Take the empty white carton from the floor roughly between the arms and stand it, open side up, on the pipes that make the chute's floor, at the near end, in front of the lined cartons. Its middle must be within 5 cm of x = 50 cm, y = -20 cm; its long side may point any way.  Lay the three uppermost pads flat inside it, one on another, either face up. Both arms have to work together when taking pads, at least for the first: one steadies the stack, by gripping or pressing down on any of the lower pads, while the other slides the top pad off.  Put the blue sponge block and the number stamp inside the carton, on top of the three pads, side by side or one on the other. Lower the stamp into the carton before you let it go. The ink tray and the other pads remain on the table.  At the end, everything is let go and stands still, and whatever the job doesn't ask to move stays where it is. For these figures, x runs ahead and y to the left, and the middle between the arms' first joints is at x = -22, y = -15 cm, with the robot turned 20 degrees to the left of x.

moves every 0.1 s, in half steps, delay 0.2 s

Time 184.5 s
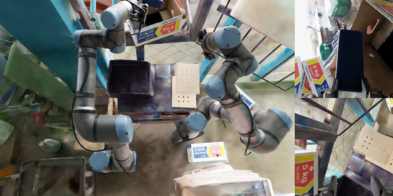C572 R563721387500590543535540415054 L494706448545550574476587456036

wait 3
L509566519494500504490
L526688549482500511490
L532742555475500515490
L522662532482500511490
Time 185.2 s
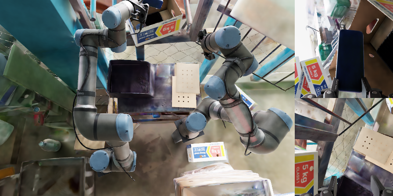C572 R563721387500590543535540415054 L495713451544552573475585454036

L506550507494500504490
hold
hold
hold
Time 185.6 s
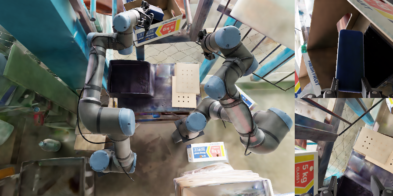C572 R563721387500590543535540415054 L499738456541561568470579446036

hold
L500502500500500500533
L500500500500500500533
L500500500500500500533
